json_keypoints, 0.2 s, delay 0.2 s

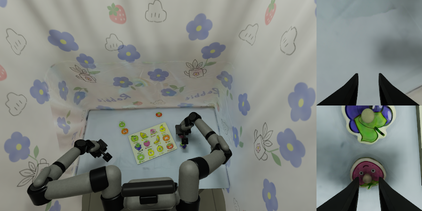R 431 -214 21, 1 1 -100, 0 100 1, 26. L 302 325 108, 0 -2 -100, -73 69 -1, 27. Camera -98 -44 1299, 52 -1 -85, -6 -100 -2
{"right": {"points": [430.4, -214.6, 141.4, 430.9, -237.0, 21.2, 431.1, -190.6, 21.6]}, "left": {"points": [301.5, 326.4, 227.5, 285.1, 340.6, 107.2, 319.0, 308.6, 107.9]}}

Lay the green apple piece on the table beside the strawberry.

{"right": {"points": [427.9, -203.2, 172.4, 427.0, -225.5, 52.2, 428.6, -178.2, 52.7]}, "left": {"points": [301.4, 326.4, 227.4, 284.7, 340.7, 107.1, 319.2, 308.3, 107.8]}}
